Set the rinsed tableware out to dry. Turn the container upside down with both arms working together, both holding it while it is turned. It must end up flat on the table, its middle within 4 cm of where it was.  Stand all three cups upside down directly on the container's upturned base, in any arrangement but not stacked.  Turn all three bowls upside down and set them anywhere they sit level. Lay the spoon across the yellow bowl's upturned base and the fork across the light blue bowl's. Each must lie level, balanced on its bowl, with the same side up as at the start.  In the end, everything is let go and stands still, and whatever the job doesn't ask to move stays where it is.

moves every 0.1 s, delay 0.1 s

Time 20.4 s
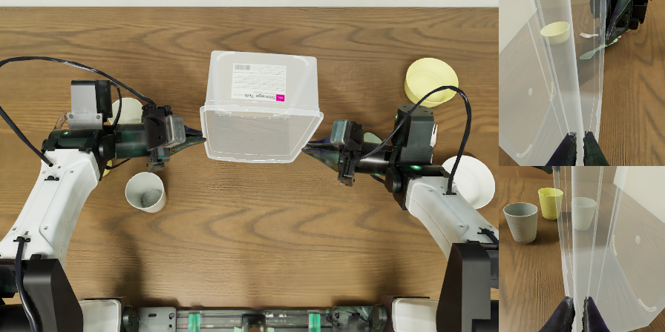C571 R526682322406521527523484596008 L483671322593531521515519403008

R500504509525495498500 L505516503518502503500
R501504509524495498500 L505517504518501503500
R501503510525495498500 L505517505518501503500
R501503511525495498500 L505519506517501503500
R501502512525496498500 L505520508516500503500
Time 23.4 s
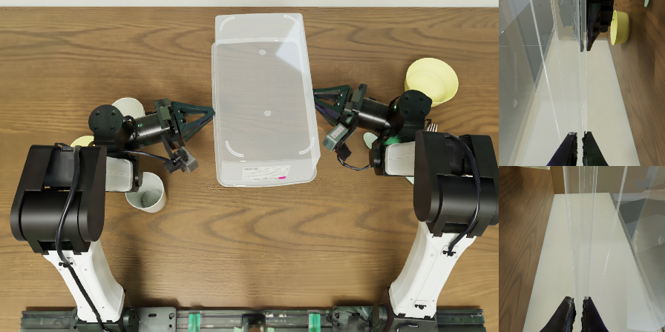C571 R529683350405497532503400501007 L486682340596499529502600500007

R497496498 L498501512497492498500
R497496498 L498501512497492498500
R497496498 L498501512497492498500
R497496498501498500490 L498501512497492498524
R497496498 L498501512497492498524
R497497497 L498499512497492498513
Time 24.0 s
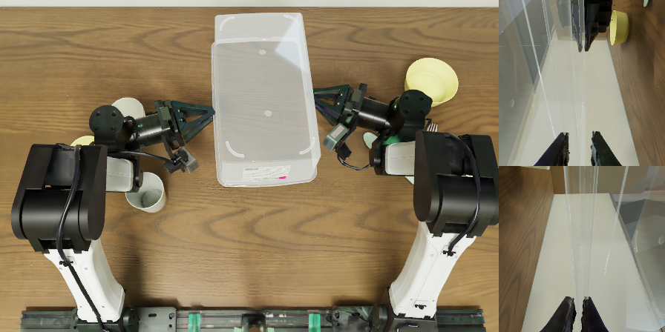C571 R529682351405497532503400500007 L486683340596499529502600499029

R497498497 L498497511498492498500
R497498497 L498497511498492498500
R497498497 L498497511498492498500
R500498497 L485497511498493498500
R503498496 L474497511498493498500
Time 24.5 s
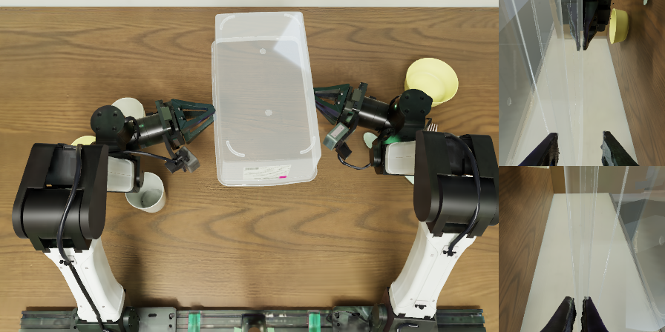C571 R529682351405497532503400500007 L486683340595498530502600499029

R505498496 L460498512497493498500
R509498499 L449500513496492498500
R514501499499507499495 L452498513492489497540
R518504499498513498495 L463496510489488495540
R520509490498519494495 L469490509486485493540
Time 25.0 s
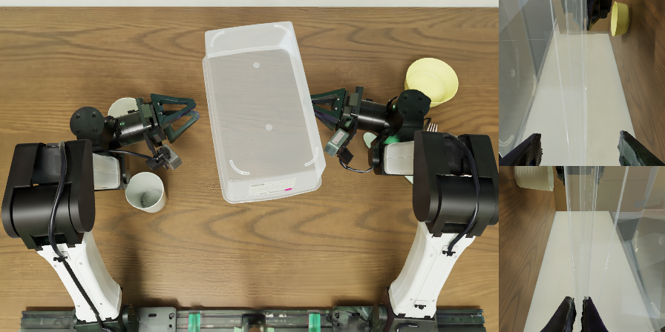C571 R527684345403498523502400501007 L477682341595498531503600499059

R522505486503524491495 L467485508483482492524
R524506484508528487495 L462480506482478491513
R525513484508531485495 L460476506482475490500
R524513494506527487495 L466482507486477491500
R525518495504527486495 L466484505485476491500
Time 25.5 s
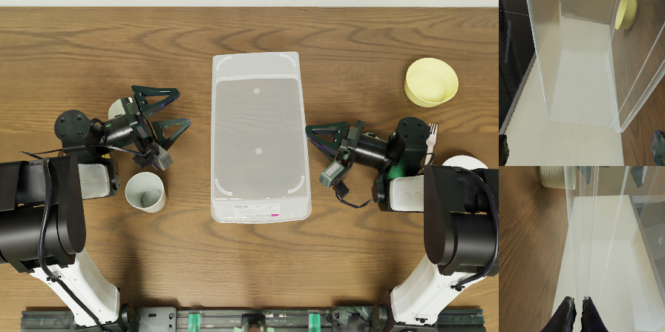C571 R529689333408509538493400506007 L472677340592498540510598482092

R523522491502528486495 L466486502482475490500
R521519491501525488495 L467485502486477492500
R520522493501525488495 L469484498487476492500
R522525495502527487495 L469489493483474491500
R521531495501523489495 L469490487481472490500
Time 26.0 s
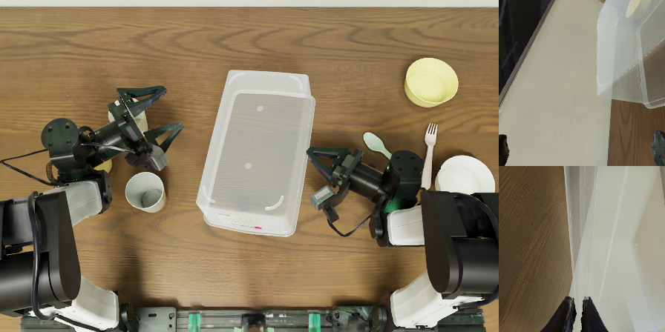C571 R531698325420520556481402507007 L468672337585501553520592466092

R522536500499520491495 L468489487483470490500
R524535504496516492495 L467494486482470490500
R523529503495513493495 L467499486481469490500
R521518503497511493495 L467500485481470490500
R521516503498510493495 L467501484482470491500
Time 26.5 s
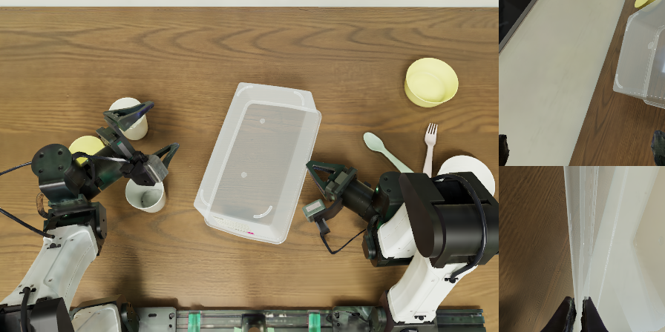C571 R532708322427526563473404509007 L465668327572509568537578451092

R521515503498510493495 L467503484482470491500
R521517503497510493495 L468505483482470491500
R521517503497510493495 L468507483482470491500
R520516503497510494495 L468508483482470491500
R520515503497510494514 L469508483483470491500
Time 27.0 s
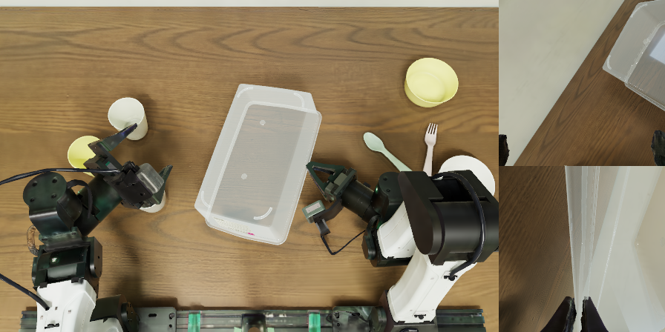C571 R532708322428527563472404508007 L461668316556522580557560443092

R520515503496510494511 L470505484484471492500
R526512500497510495508 L470502484485471492500
R532507499498510496500 L469501485485471493500
R532496497499509496500 L470503485486470493500
R526484494499505497500 L471505485486470493500
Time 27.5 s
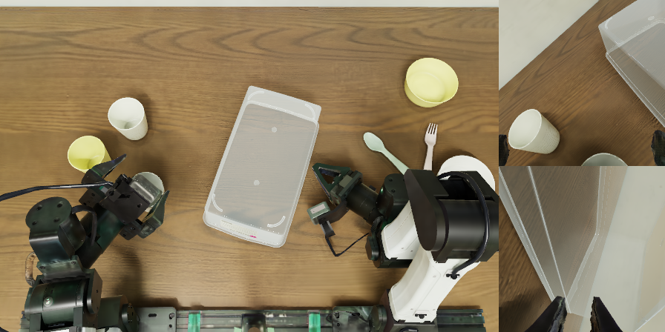C571 R539713321432534565469406516018 L457673304540541582575536445092

R518464497504503498500 L471510486486470493500
R514454500506503498500 L470512488486470493500
R510467501505503498500 L472507494491474496500
R510479505506504498500 L473509495491474496500
R510493506503504499500 L474513494489474496500
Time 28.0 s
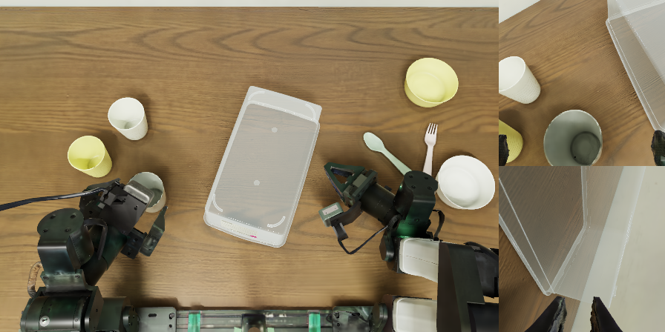C571 R541701319432533565468406514018 L455678298529554579587520454092

R511497506501505499500 L475519493486472495500
R511497506501505499500 L475521494485471494500
R510497506501505499500 L475523498485471494500
R508497505501504499500 L475523501486472495500
R506498505501503499500 L477519502489476497500
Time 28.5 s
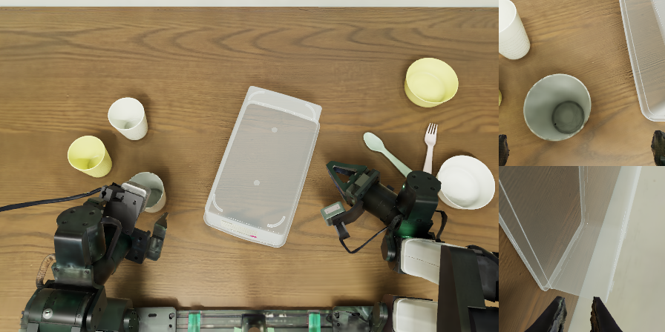C571 R542700319433532567469406514018 L453687295521568571595504468092

R505499504501503499500 L479517503493480500500
R503499503 L480515505497483501500
R502500502 L481515506498486502500
L481518504497487503500
L481519502497488504500
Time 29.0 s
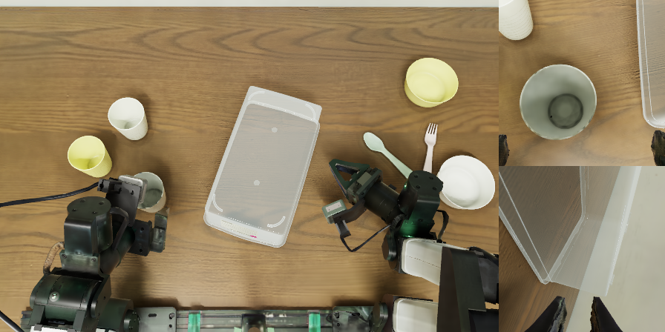C571 R543700320435533568468406514018 L453690296518571568597497478092

L481519502497488504500
L481519503497488504500
L481517502497489504500
L481514500498489504500
L481511499499489504500
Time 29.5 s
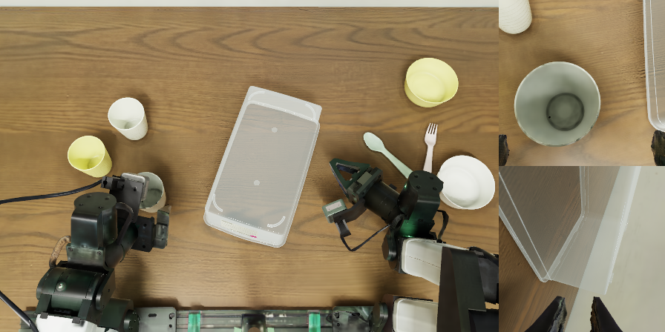C571 R543700320435532569468406514018 L453694298517573566598496480092

L481510499499490504500
L481509499499490504500
L481509499499490504500
L483506500500491504500
L487503501500493503500
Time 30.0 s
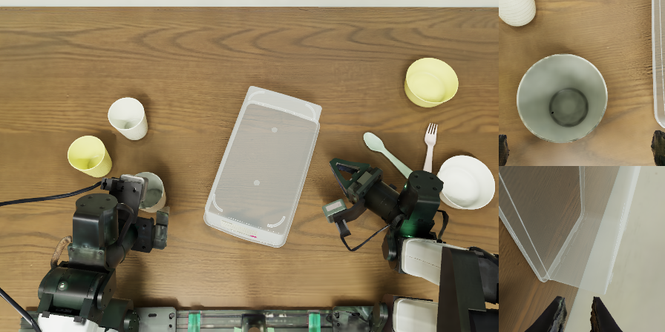C571 R543700320435532569468406514018 L451696297513574566599497483092

L491501501501495502500
L495500500
hold
hold
hold
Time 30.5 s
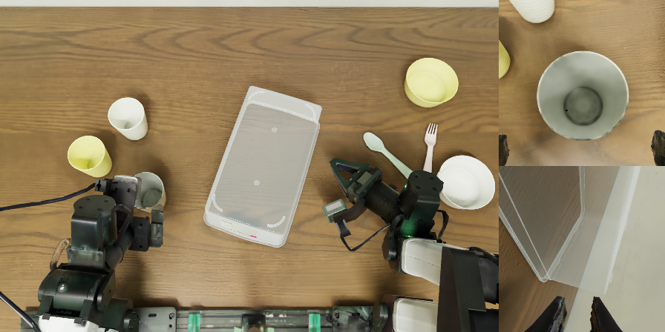C571 R543700320435532569468406514018 L448696298508574567599500489092

hold
R500493500497500502537 L502507506
R500484500496501504537 L503515513
R499476502495502509540 L504525518
R499473505494504513540 L504532518496501500500
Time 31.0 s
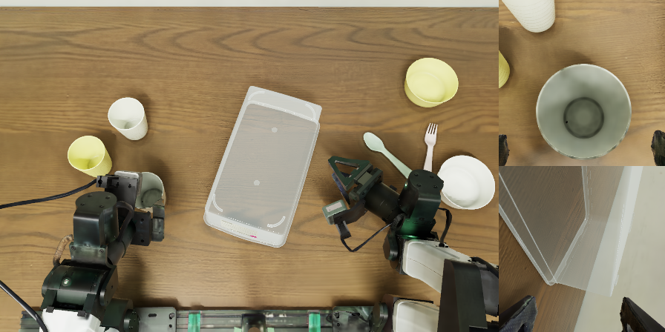C571 R543699319435534568470406519059 L448698302508571570599500489092

R499479503488505517528 L503531516496501500500
R498480502485505520509 L503528513496501500500
R497478503485505522500 L503521509497501500500
R497478503484506522500 L503516506497501500500
R496480502483506523500 L503511502497501500495
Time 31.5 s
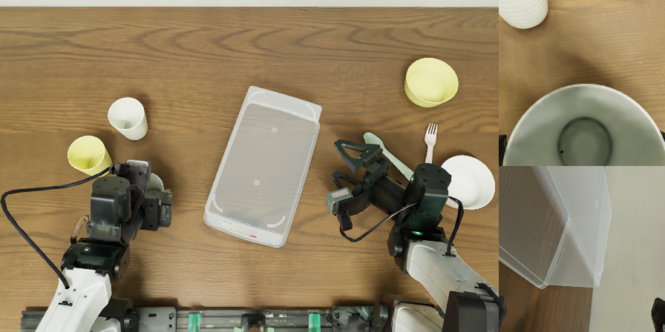C571 R543692321434532568491407535092 L449708309508574567599500489092

R496479502483506523500 L503504501499501500495
R495479503483505523500 L502502500499501500492
R494479503483505523500 L502501500500501500492
R493479503483505523500 L502501500500501500492
R492481503483505523500 L502501500500501500492
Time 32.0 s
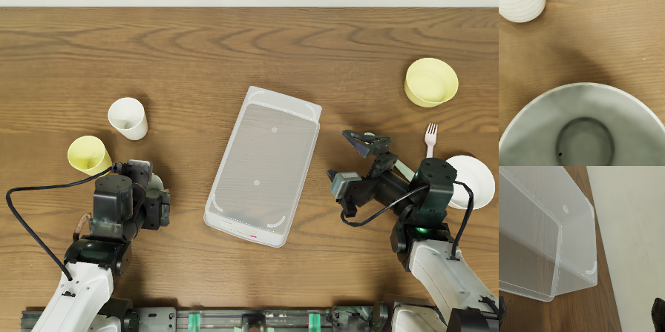C571 R543686322433528569522419554092 L449710309508575566599500489079

R489481503483505523500 L502493500499501499492
R488481503482504523500 L502485500499500498492
R489480504483505523500 L505476502500500494492
R490480505483506523500 L507467507502500491495
R490481505483506523500 L510460513504500486506
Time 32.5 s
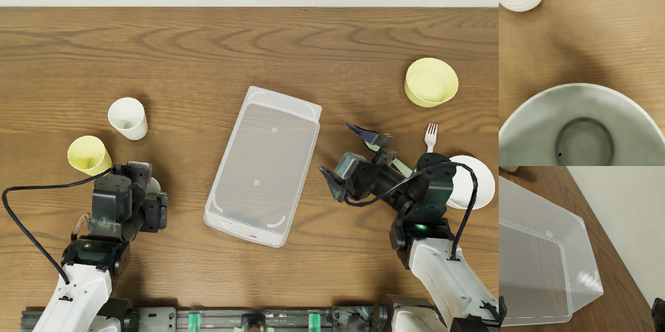C571 R540683323431524568544439566092 L449709307508578563599498490075

R491479506483507522500 L514457515505501483500
R492478506484507522500 L519458514504501480500
R492478505484508522500 L522459514503501479500
R492480504483508522500 L525460515503501478500
R492479505483507521500 L526462515502501477500
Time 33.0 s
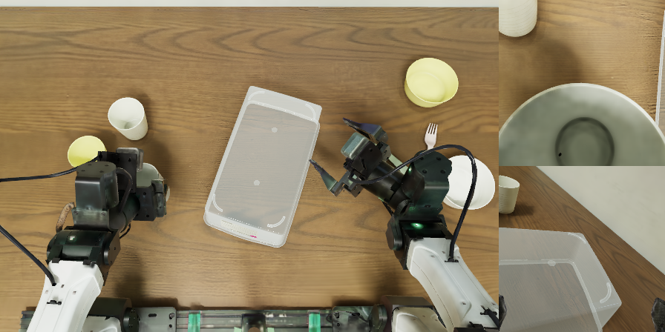C571 R537678324430521569562469572092 L453698311520574564598480493075

R492478505483506521500 L527466514501501477500
R492480504482505521500 L528466514501500477500
R491481502482504522500 L528465514501500477500
R491480502482504522500 L529463515501500476500
R491480501482503522500 L531462515502501476500
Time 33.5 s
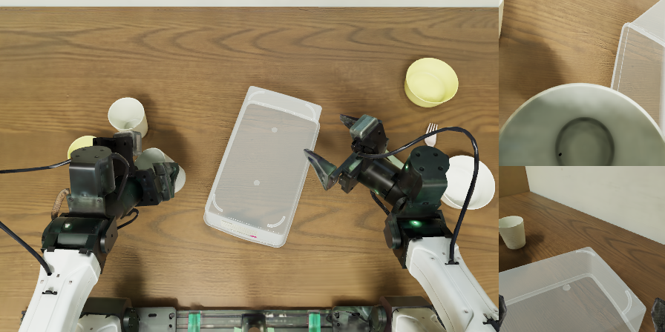C571 R533673325430518569571507570092 L461688316537567565589454497075

R491479501482503521500 L532463514502502476500
R490480500482503521500 L532463513501502477500
R490479500482502521500 L532463512500502477500
R490479500482502522500 L531462512500502477500
R491479499482503522500 L531462512500502477500
